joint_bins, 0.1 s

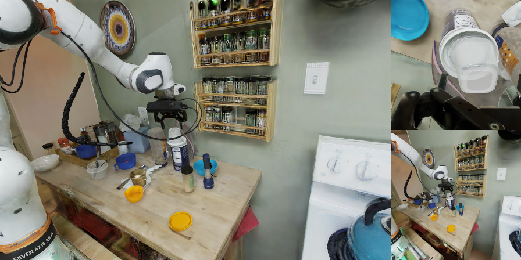R joints -2 4 -2 -124 12 140 -37, 598 -29 216, 21 11 -97, -39 92 1, 87. Camera -72 -617 540, 77 53 -36, 54 -84 -8

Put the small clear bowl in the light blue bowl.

128 129 128 127 129 130 127 255
